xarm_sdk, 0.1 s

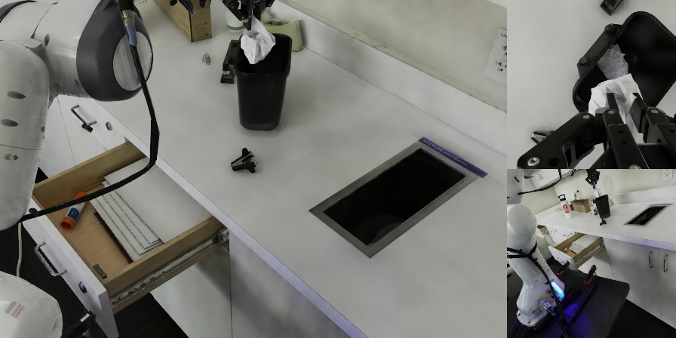R 807 135 272, 24 21 -95, 91 -39 15, 19. Camera -142 -492 849, 63 41 -66, 55 -84 0
arm.set_servo_cartesian([806.8, 134.8, 272.3, 171.2, -16.7, 69.6])
arm.set_gripper_position(187)

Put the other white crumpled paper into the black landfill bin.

arm.set_servo_cartesian([815.6, 145.8, 272.4, 171.6, -17.0, 66.1])
arm.set_gripper_position(0)
